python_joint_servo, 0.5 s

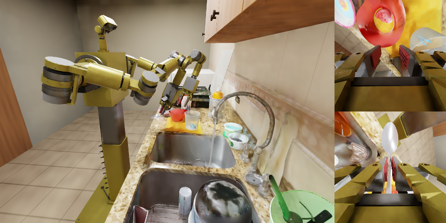R joints -20 110 -158 55 84 -100 19, 341 11 394, -41 18 -89, -71 55 44, 7. L joints -160 -100 130 -45 -59 117 -106, 474 186 400, -36 -17 -92, 82 -53 -22, 41. Camera 475 -983 763, -9 93 -34, 100 10 0
right.servo_j([-0.352, 1.920, -2.751, 0.968, 1.468, -1.739, 0.336])
right.gripper.move(0.007)
left.servo_j([-2.794, -1.745, 2.269, -0.792, -1.038, 2.046, -1.845])
left.gripper.move(0.041)

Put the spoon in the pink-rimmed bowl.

right.gripper.move(0.002)
left.servo_j([-2.823, -1.915, 2.364, -0.845, -1.160, 2.032, -1.975])
left.gripper.move(0.043)
